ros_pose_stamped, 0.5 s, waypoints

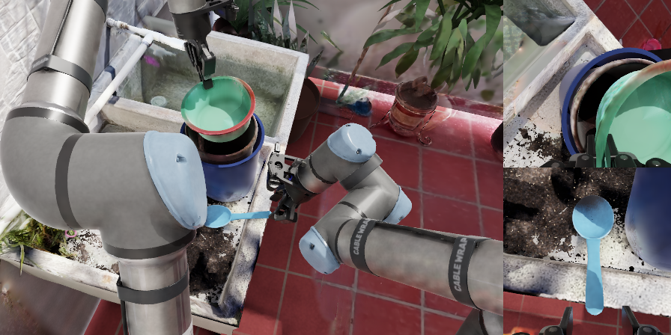R 422 -43 100, 10 41 -91, 98 -18 2, 48. L 656 101 301, -27 -12 -95, -87 -40 30, 13. Camera 1 42 884, 57 -4 -82, -7 -100 0
right_pose: {position: {x: 0.4216, y: -0.0435, z: 0.1000}, orientation: {x: -0.747, y: -0.629, z: -0.173, w: 0.130}}
right_gripper: {position: 0.0476}
left_pose: {position: {x: 0.6556, y: 0.1008, z: 0.3008}, orientation: {x: 0.834, y: -0.532, z: -0.084, w: 0.125}}
left_gripper: {position: 0.0127}

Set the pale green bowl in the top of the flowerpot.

right_gripper: {position: 0.0482}
left_pose: {position: {x: 0.6553, y: 0.1005, z: 0.2698}, orientation: {x: 0.833, y: -0.534, z: -0.096, w: 0.113}}
left_gripper: {position: 0.0000}
